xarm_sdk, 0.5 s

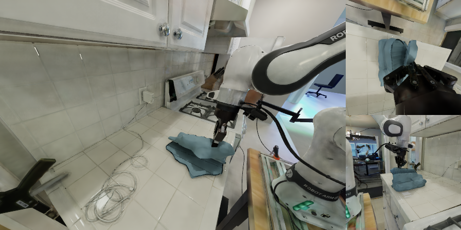R 355 106 141, -1 27 -96, -16 95 27, 7. Camera 361 480 455, 39 -77 -51, -87 -49 7
arm.set_servo_cartesian([354.6, 105.7, 141.3, 164.6, 1.9, -170.7])
arm.set_gripper_position(65)

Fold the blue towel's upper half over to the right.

arm.set_servo_cartesian([357.6, 31.1, 188.9, 148.4, 4.4, -171.5])
arm.set_gripper_position(2)
